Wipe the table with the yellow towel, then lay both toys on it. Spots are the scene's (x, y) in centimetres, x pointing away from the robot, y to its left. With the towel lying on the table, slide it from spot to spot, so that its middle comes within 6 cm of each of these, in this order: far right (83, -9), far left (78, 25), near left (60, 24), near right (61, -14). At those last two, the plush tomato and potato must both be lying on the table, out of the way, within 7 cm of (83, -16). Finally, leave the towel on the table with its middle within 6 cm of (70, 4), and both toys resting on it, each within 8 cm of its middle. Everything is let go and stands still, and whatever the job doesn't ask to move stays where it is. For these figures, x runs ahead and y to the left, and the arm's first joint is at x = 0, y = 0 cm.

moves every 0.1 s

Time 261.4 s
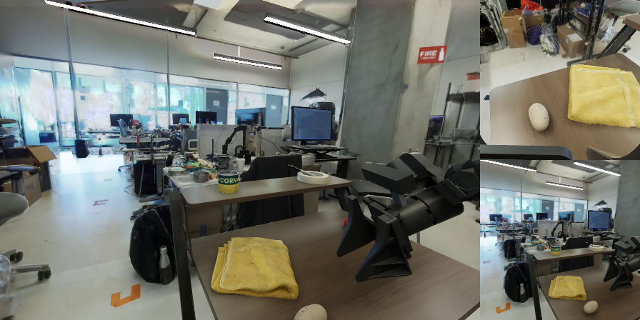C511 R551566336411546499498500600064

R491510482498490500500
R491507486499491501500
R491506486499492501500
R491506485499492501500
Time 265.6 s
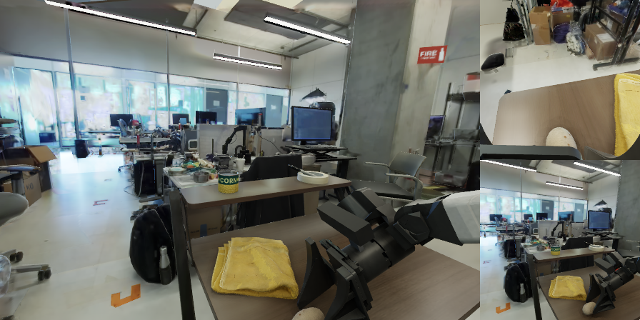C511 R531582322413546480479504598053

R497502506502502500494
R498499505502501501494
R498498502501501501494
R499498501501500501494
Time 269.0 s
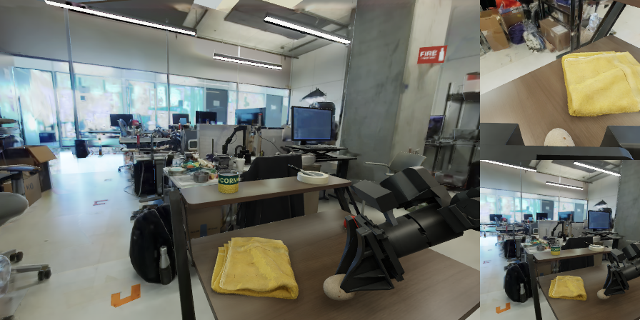C511 R549574334414549513518506598027

R530469560514527509500
R523470551512521508500
R524472549511521507500
R525473548511522507500
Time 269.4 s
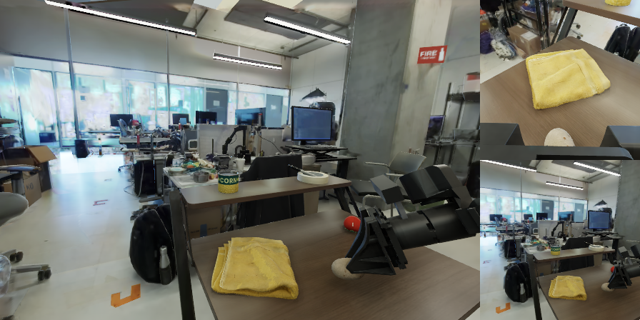C511 R557572345418546534539502592027

R518475538510517506500
R524476540510519506500
R529475544510521506500
R524475538510518506500
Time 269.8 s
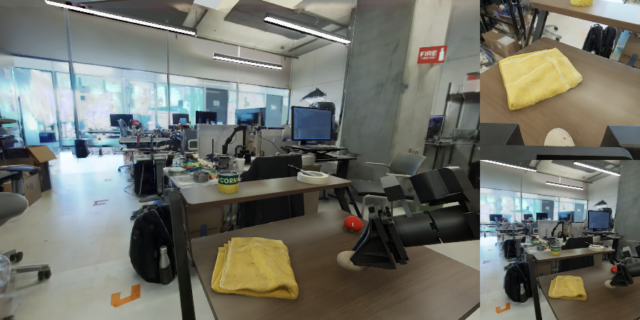C511 R563573351423545546551500586027

R528475541510520506500
R531475544510522506500
R524476537509517506500
R528478539509519506500
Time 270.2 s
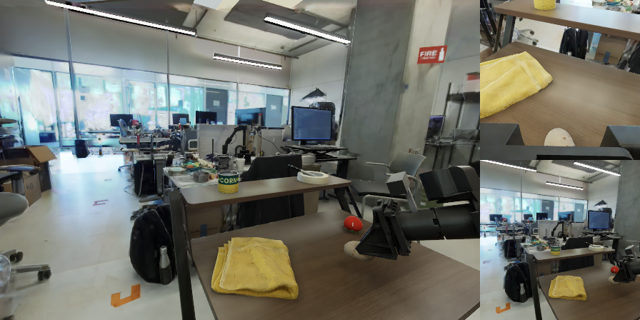C511 R570571358432542560566498576027

R533481541509521505500
R526482536509518505500
R530484538509520505500
R533486542509522505500
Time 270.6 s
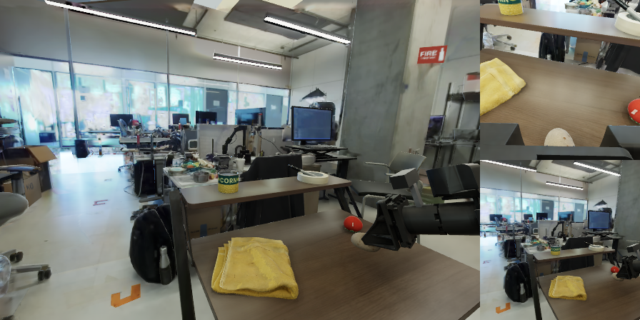C511 R579569366444540573578496562027

R527487536508517505500
R531490540508519505500
R535496541508522505500
R538503542507525505500
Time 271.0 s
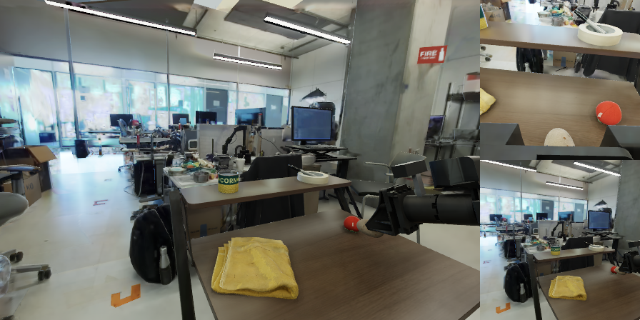C511 R586565374457535584588495547027

R541509540506527505500
R543515538505527505500
R545517538505526505500
R536515529504520504500
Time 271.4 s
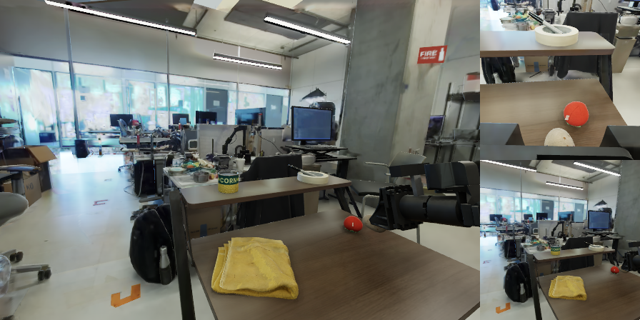C511 R596567384477530592597496525027

R536521526504519504500
R536527524503518504500
R534531524503517504500
R531535519502515503500
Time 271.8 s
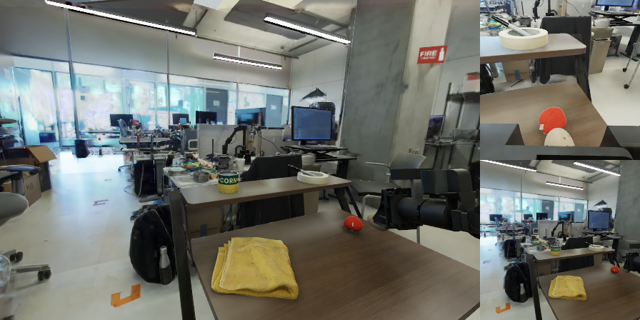C511 R603570391491526596599497510027

R528534515501513502500
R523531513501511502500
R518526510500509502500
R514525508500506502500
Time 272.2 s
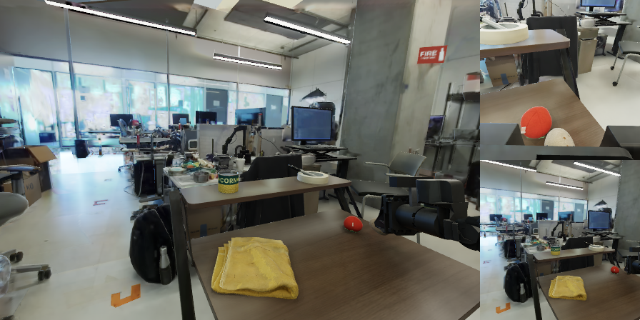C511 R607574395499524597600498502027

R512524506501504502500
R511525506501503501500
R511526504500503501500
R511526504501503501500
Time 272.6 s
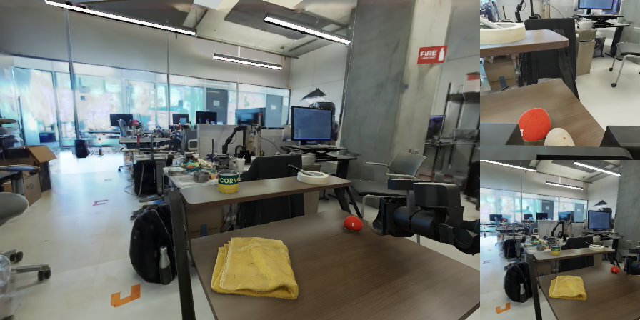C511 R607576396500522598600498500027

R511525505
R510524506
R510522504
R511522500
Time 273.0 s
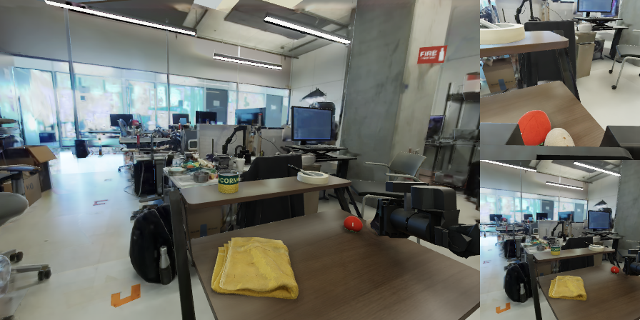C511 R607577398500520598600499500027

R512522498
R512521498
R511521498
R512521498
R510519499
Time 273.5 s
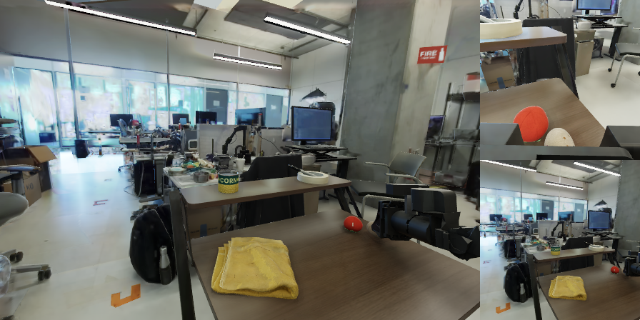C511 R608579398501521598600499499027

R508514499
R503504501
hold
hold
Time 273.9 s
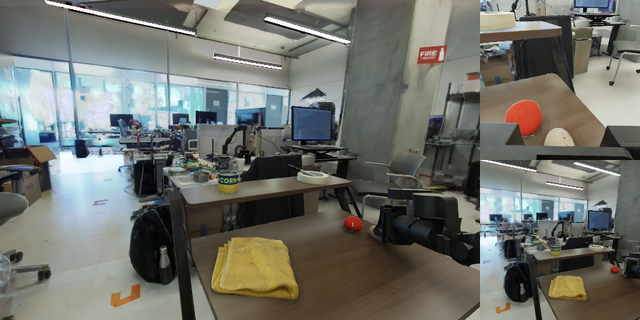C511 R610583398502522598600499498027

hold
hold
hold
R500500499501500500533
R500500499501500500533
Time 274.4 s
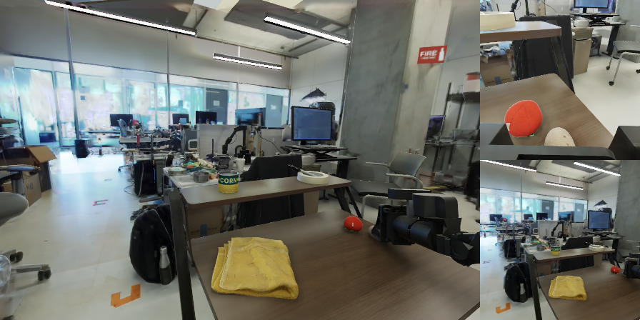C511 R610583398502522598600499498048

R499501499501500500522
R499501499
hold
hold
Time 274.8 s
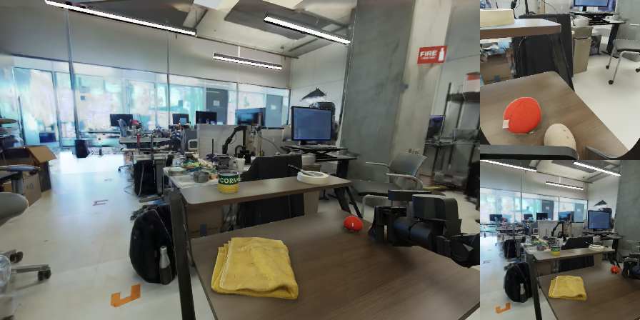C511 R610584397503523597600499498060

R499497501
R499492503
R498481506504499501500
R498472508505499501500
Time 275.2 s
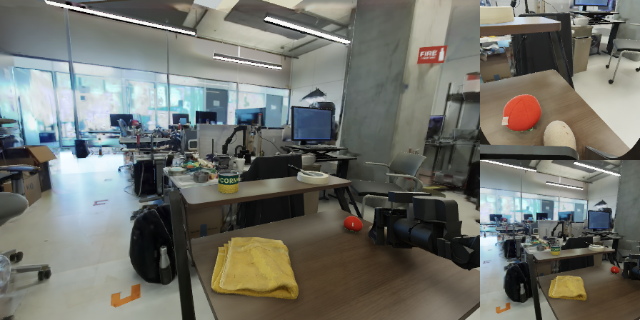C511 R610584397503522597600499498060

R498472501501493500500
R499471494497487500500
R499467490494482500500
R498461491493479499500
